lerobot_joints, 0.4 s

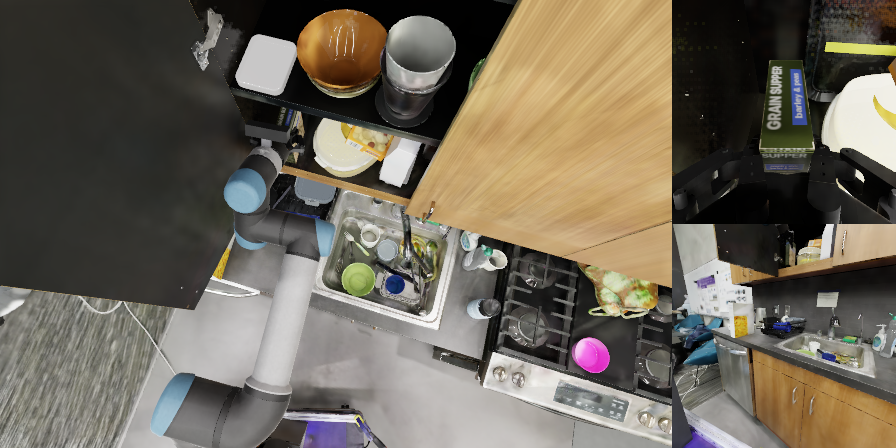R joints -182 -57 53 -140 -89 -1, 886 105 845, 82 -1 -58, -2 -100 0, 32. Camera 444 -122 1686, 26 6 -96, 20 -98 -1
{"j1.pos": -182.2, "j2.pos": -57.2, "j3.pos": 52.6, "j4.pos": -140.4, "j5.pos": -88.9, "j6.pos": -0.8, "grip.pos": 38}

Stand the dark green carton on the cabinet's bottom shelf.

{"j1.pos": -182.1, "j2.pos": -52.3, "j3.pos": 46.4, "j4.pos": -138.8, "j5.pos": -89.0, "j6.pos": -0.7, "grip.pos": 0}
